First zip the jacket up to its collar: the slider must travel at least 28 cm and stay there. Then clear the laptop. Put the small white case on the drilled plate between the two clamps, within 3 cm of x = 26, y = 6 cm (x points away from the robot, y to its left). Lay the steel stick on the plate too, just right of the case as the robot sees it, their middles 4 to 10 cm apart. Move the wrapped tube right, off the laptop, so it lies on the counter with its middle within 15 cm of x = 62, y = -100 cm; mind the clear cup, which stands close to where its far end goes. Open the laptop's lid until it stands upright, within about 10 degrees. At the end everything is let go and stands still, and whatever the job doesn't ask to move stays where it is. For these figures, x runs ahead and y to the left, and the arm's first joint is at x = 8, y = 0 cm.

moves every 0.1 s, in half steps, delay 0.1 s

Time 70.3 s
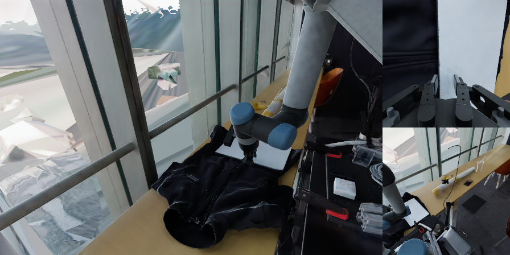C525 R557619416527588539551453572029

R504506506
R504506506
R504502506
R504500506
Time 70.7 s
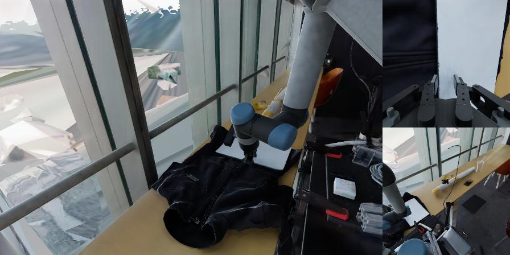C525 R558619417527588539551453572029

R504498506
R504496506
R504490506
R504486506
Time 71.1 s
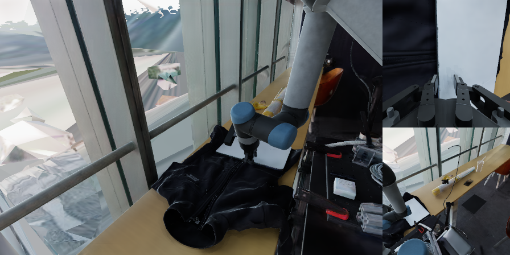C525 R558618417527588539551453572029

R506480506
R506478506
R504482506
R503488503503500499500
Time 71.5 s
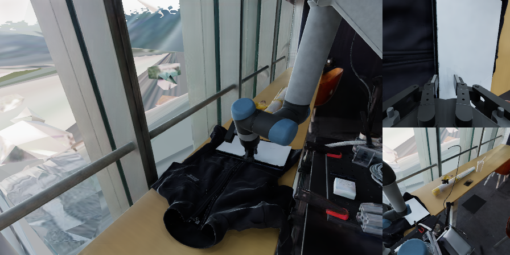C525 R558615418527588539551453572029

R499496497514500490500
R496498492525500483500
R494506492534502476500
R496512494536502476500
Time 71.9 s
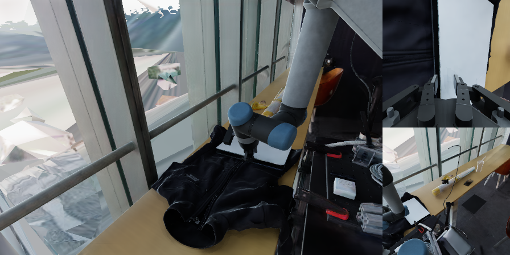C525 R558614417533582547547443567029

R496514499534500476500
R498512499531500477500
R503508503520500484500
R506506506513500492500
